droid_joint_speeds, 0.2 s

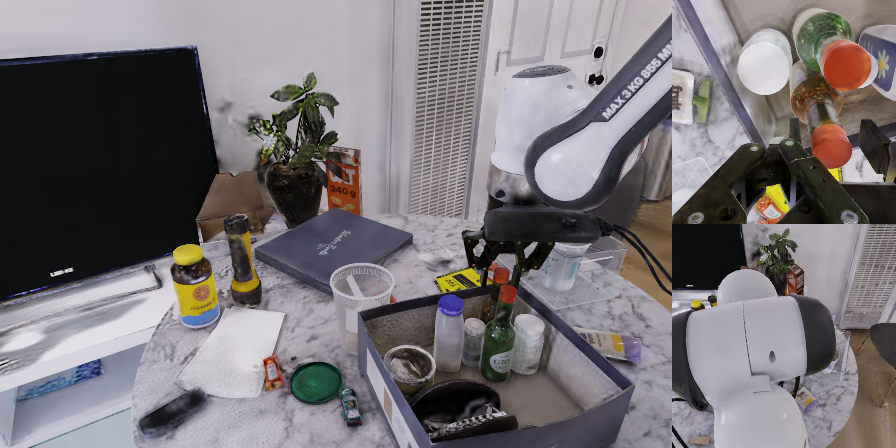R joints 1 14 -4 -134 -6 153 52, 534 -36 158, 5 -7 -100, 77 64 0, 48. Camera 261 595 596, 65 -61 -45, -70 -72 -3

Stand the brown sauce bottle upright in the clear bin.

[0.00, -0.01, 0.00, 0.00, 0.00, 0.00, 0.00, 0.45]
